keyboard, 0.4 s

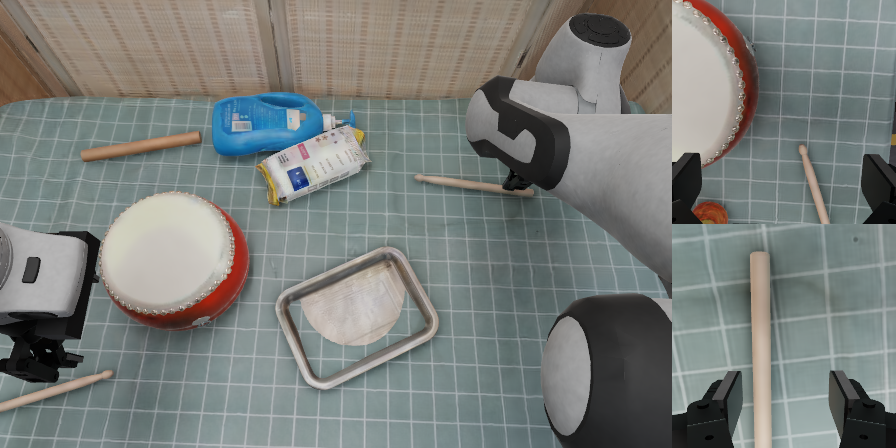R 314 750 427, 2 100 -1, -15 0 -99, 47. L -291 550 119, 3 100 2, 0 2 -100, 85. Camera 869, 0 92 40, 100 0 0

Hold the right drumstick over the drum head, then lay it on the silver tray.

R> d1 f7 w2
